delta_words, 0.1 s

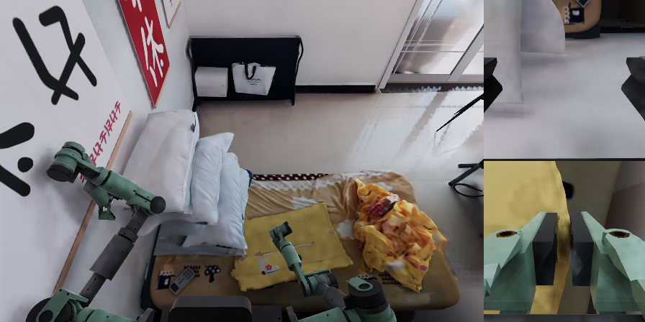R 325 1487 465, 50 81 -29, 26 -46 -85, 8. L -482 870 508, 0 100 0, -1 0 -100, 75. Camera 1609, 0 76 65, 100 0 0

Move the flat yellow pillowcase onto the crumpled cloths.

R right 7 up 53 near 6 tipnear 6 ccw 2 tipright 2 close 8 L right 0
